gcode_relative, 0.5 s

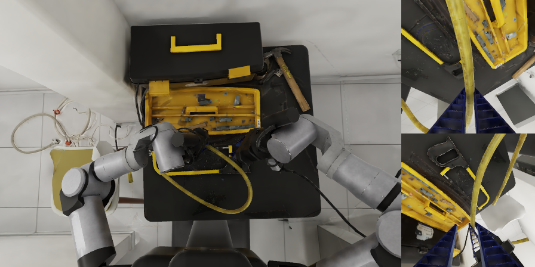R 343 -104 319, -10 36 -93, -80 52 29, 37. L 364 -8 253, 10 -31 -95, 84 -49 24, 13. Camera 307 -31 1200, 10 4 -99, 0 -100 -4

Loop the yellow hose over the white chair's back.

T1 G91 G1 X-1.3 Y-11.3 Z10.4 A0.0 B0.0 C0.0 S37.4
T2 G91 G1 X0.3 Y2.0 Z4.4 A0.5 B1.4 C0.3 S0.0
